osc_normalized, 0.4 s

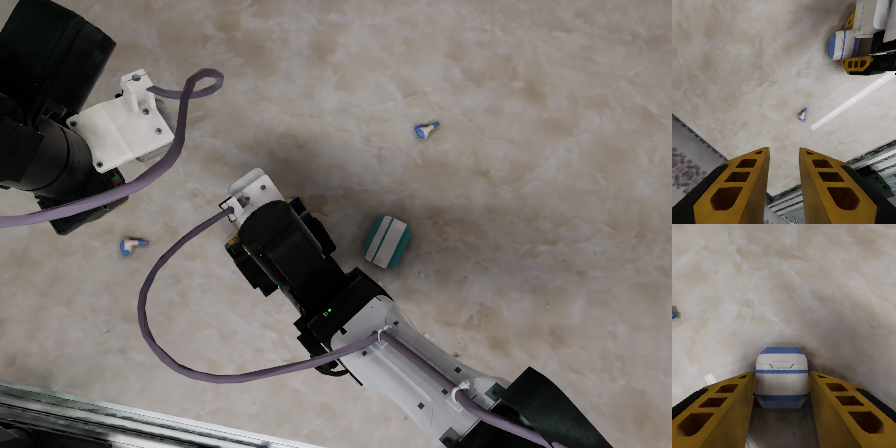R 309 95 16, 46 52 -72, 75 -66 0, 44. L 291 236 179, 17 6 -98, -70 -70 -16, 22. Camera 154 -24 769, 23 4 -97, 19 -98 0

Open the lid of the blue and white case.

[0.000, 0.000, 0.000, 0.000, 0.000, 0.000, 1.00, 0.016, -0.032, 0.024, -0.148, 0.000, 0.438, 0.52]
